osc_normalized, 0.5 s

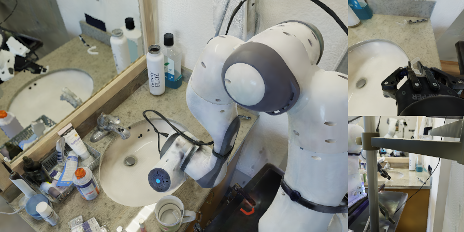R 392 -85 28, 20 -68 -71, -96 -29 1, 29. Camera 56 347 942, 46 -44 -77, -69 -72 0

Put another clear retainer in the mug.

[0.000, 0.002, 0.005, 0.000, 0.000, 0.000, 0.41]
